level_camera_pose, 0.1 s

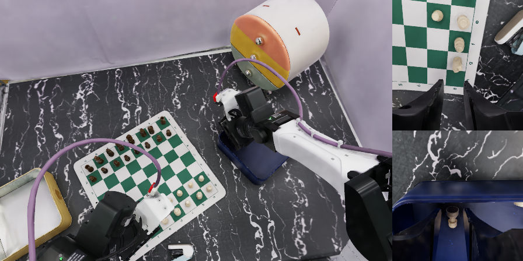R 119 723 294, -33 87 38, 76 0 65, 29. L -138 656 20, 32 90 29, 66 0 -76, 25. Camera 754, 0 92 40, 100 0 0
R530681323467587538576500565029 L465664255532590529566500424025

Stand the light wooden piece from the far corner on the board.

R530683323467586538575500566030 L465664255532590529565501424027
